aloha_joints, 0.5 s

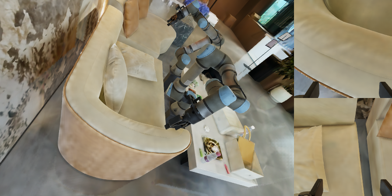R joints -73 -54 -112 -77 83 14, 374 -365 823, 49 1 -87, 2 -100 0, 87. L joints -11 -93 -86 -79 75 140, 312 820 775, 30 12 -95, -84 -44 -32, 88. Camera 666 1246 1328, -25 -69 -68, -89 -10 44
[-0.200, -1.623, -1.493, -1.382, 1.303, 2.435, 1.00, -1.276, -0.943, -1.948, -1.352, 1.451, 0.248, 1.00]

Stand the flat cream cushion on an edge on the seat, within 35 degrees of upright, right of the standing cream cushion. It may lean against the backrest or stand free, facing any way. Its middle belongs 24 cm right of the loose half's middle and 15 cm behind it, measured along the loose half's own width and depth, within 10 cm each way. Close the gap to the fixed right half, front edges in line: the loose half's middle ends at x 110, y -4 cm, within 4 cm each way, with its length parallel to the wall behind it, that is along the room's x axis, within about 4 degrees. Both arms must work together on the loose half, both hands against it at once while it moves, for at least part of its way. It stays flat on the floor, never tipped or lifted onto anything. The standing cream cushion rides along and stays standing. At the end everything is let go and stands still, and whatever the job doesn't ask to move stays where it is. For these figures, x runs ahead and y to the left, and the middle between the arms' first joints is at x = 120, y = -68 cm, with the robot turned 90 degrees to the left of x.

[-0.061, -1.777, -1.397, -1.357, 1.314, 2.837, 1.00, -1.276, -0.943, -1.948, -1.352, 1.451, 0.248, 1.00]
